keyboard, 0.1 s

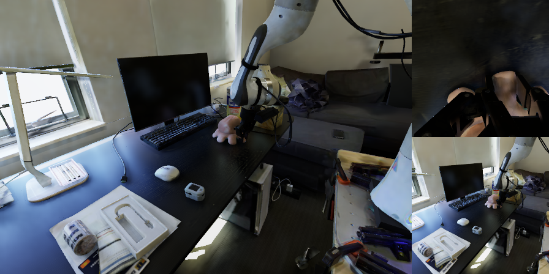R 160 415 815, -12 98 12, -71 0 -71, 32. Camera 435, -2 44 90, 100 5 0

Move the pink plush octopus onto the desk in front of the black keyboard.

> r4 w1 x32
